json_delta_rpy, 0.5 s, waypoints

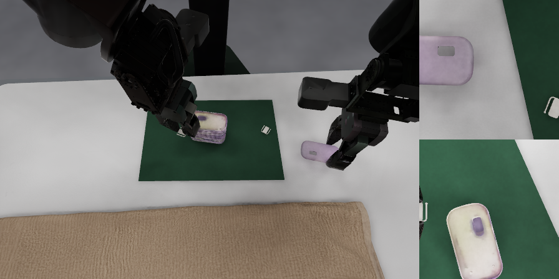R 446 -75 96, -13 6 -99, 44 90 0, 19. L 486 260 37, 0 0 -100, -96 27 0, 47. Camera 715 -23 559, -47 1 -88, 4 100 -1

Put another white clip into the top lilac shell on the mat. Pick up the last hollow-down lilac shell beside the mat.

{"right": {"position": {"x": -20.1, "y": 24.2, "z": 5.2}, "rotation": {"roll": 0.1, "pitch": 0.2, "yaw": 8.3}, "grip": 0.15}, "left": {"position": {"x": 0.3, "y": 0.7, "z": 0.4}, "rotation": {"roll": 0.0, "pitch": 0.0, "yaw": 0.2}, "grip": 0.41}}
